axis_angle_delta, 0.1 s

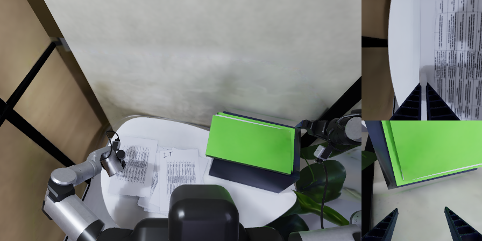R 436 -470 438, 40 21 -89, 21 93 31, 69. L 428 380 60, 31 18 -93, -9 -97 -22, 9. Camera -12 19 1306, 50 0 -87, 0 -100 -1

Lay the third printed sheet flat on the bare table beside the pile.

right position: 0.0 0.0 0.0; rotation: -0.35 -0.13 -0.93 0.1; gripper: 7.0
left position: 0.9 3.6 -0.4; rotation: 0.93 -0.02 0.38 2.7; gripper: 0.0
